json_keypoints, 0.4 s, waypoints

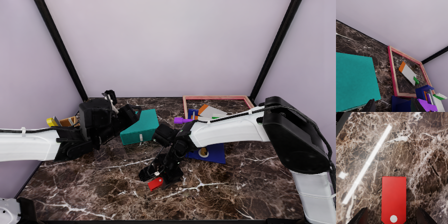R 165 35 22, -25 42 -87, 87 49 -1, 58. L 339 131 219, 88 -41 -26, -13 -72 68, 42. Camera -89 1 581, 76 1 -65, 0 -100 -1
{"right": {"points": [194.5, -15.4, 126.3, 131.1, 16.3, 22.0, 199.1, 54.4, 21.3]}, "left": {"points": [233.6, 179.8, 250.6, 334.6, 108.7, 240.3, 342.8, 153.1, 198.4]}}

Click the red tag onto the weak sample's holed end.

{"right": {"points": [193.2, -14.8, 121.7, 131.1, 17.9, 16.9, 199.2, 55.4, 17.0]}, "left": {"points": [233.6, 179.9, 249.3, 334.4, 108.4, 239.5, 342.9, 153.4, 197.2]}}
